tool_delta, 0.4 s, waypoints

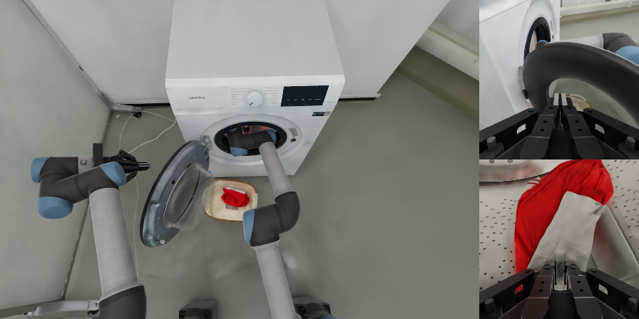R 6 1190 731, 16 89 43, 94 0 -34, 8. L -344 795 331, 83 50 25, 28 0 -96, 1. Camera 1468, 0 91 41, 100 0 0

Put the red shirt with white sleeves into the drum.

R499501501500500500540 L500500500500500500499
